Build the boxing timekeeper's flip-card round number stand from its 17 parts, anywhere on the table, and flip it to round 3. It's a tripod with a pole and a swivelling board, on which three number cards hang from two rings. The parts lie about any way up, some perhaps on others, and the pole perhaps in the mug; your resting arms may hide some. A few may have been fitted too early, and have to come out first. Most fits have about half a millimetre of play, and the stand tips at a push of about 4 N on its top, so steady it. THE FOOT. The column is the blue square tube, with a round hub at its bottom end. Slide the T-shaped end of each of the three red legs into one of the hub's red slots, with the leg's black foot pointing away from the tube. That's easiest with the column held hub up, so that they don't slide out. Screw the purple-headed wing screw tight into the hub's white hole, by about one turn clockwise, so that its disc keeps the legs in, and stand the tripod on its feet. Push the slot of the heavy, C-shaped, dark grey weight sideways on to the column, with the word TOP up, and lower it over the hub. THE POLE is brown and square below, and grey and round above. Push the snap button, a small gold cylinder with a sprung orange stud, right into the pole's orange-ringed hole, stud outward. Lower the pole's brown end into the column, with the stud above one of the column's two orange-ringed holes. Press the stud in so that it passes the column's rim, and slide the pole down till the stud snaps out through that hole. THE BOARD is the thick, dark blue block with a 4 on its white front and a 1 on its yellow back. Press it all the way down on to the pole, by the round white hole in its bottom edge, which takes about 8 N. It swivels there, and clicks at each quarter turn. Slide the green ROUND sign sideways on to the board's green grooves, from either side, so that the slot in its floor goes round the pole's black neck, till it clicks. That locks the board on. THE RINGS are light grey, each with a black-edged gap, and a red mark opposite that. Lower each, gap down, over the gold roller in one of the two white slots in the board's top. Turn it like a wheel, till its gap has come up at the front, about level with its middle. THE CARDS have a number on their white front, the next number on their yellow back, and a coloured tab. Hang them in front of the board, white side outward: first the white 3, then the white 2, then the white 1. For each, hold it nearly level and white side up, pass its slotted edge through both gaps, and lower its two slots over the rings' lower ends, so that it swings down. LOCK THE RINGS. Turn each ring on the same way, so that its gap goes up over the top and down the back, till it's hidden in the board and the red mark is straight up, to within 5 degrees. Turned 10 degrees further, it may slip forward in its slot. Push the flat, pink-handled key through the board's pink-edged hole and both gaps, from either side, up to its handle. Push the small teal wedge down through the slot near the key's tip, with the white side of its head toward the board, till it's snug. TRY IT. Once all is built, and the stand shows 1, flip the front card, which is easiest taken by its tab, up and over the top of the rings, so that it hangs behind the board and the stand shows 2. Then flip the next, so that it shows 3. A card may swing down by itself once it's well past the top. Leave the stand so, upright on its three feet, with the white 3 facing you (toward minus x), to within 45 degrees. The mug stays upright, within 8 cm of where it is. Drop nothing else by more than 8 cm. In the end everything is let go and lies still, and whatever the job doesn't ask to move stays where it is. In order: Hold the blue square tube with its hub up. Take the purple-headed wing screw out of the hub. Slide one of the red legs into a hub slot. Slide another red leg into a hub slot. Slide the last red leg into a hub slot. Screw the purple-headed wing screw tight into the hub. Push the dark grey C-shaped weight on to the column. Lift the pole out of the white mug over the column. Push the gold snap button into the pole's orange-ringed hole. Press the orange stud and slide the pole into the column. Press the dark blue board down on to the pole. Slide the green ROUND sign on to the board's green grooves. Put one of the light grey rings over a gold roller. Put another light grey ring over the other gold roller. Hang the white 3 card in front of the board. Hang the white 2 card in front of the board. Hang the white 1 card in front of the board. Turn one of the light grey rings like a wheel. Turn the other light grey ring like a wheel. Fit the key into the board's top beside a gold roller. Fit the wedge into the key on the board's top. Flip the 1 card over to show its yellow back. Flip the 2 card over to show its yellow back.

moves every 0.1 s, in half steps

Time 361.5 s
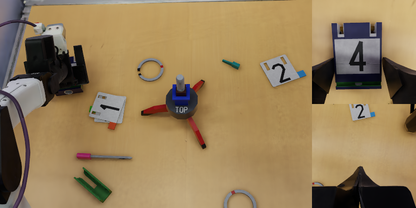C564 R569661321491564576599500512000 L416709376492572569599500511083

L496496522506500502500
L496496522506500502500
L496496522506500500500
L496498522
L495500518
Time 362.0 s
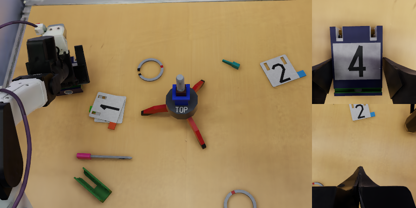C564 R569661321491564576599500512000 L416711378492571570599500511083

L497500514
L497498510
L497500508
L497500508
L497500508
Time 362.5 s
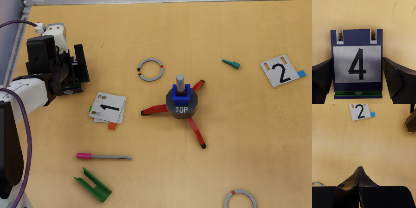C564 R569661321491564576599500512000 L416711379492570571599499511083

L496500506
hold
hold
hold
hold
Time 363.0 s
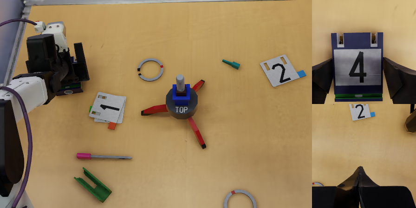C564 R569661321491564576599500512000 L416711380492570571599499512083

hold
L500500498498500500478
L500500498498500500478
L500500498498500502483
L500500498500500502487
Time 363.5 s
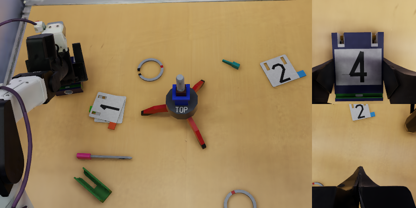C564 R569661321491564576599500512000 L416711380492570570599500512076

L500500498500500500487
L502500498500502500487
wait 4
L501486488494502500490
L503472480490504501490
L518448467484516503490
L533426454480530505490
L562406432479558509490
L589388422483584509490
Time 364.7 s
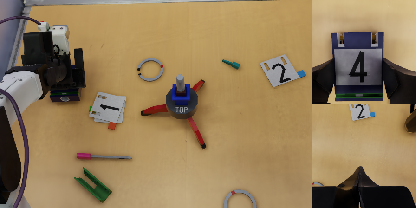C564 R569661321491564576599500512000 L418708370498581559600503499076

L607384419491600509490
L625388419496610506490
L629408415498612502490
L626424409496612500490
L624438405498612496490
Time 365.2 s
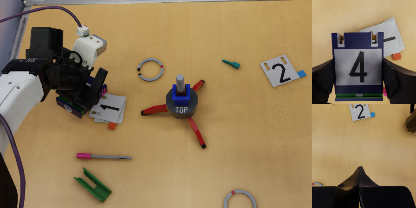C564 R569661321491564576599500512000 L437696353526587541581503441076

L626442403502612494490
L630444401505612488490
L632448401507610483490
L631456399506608478490
L629464395506606474490
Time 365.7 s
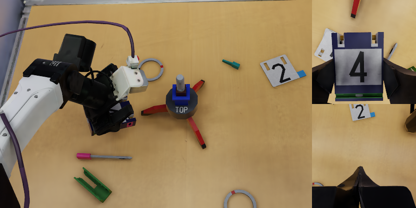C564 R569661321491564576599500512000 L457693335547588512529498404076

L631474395506604468490
L633480391506600464490
L633492391503596460490
L631508387501592458490
L619532394497582460490
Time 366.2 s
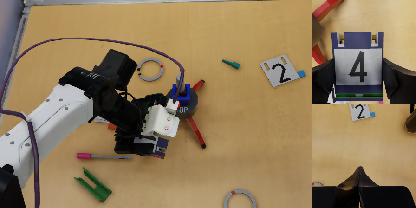C564 R569661321491564576599500512000 L479693318558580483470501404076

L610554400494572464490
L581566426494550472490
L561566450494532476490
L538554469497516482490
L529544480495508484490
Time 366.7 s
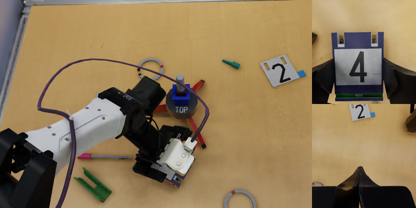C564 R569661321491564576599500512000 L488707308556575465448500415076

L521530483493506488490
L519520479491504489490
L516506477491504489490
L514504477493504492490
L511504479494504494490
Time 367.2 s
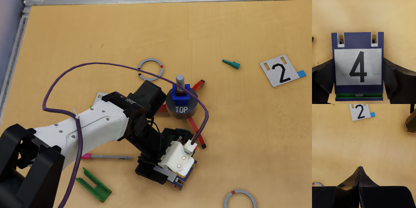C564 R569661321491564576599500512000 L489710307558573464447501415076

L511504479494504494490
L511504479494504494490
L511504479494504494490
L509504481494504494490
L507504483496504496490
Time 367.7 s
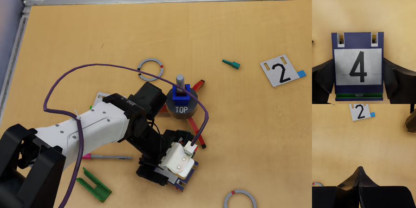C564 R569661321491564576599500512000 L490711306559571463446501416076

L503502490
L500502494
L500502494
L500502494
L500502496
L500502496
L500502496
L500502496
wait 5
L500502496498500500514
L500502496498500500509
